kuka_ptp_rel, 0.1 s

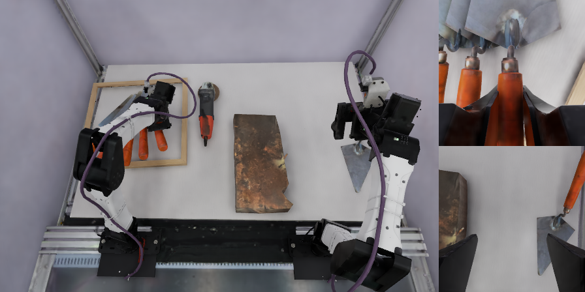R joints -22 63 69 -45 -22 -17, 302 -364 263, 80 9 -59, 11 -99 0, 88. L joints -16 107 77 -36 -26 -26, 407 256 70, 46 33 -83, 32 -93 -19, 26. Camera -142 -19 964, 46 4 -88, 2 -100 -3

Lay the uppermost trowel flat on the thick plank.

L: PTP_REL {A1 -1.32, A2 -0.89, A3 1.08, A4 -1.12, A5 -0.84, A6 -0.34}
L: GRIP(0.0)
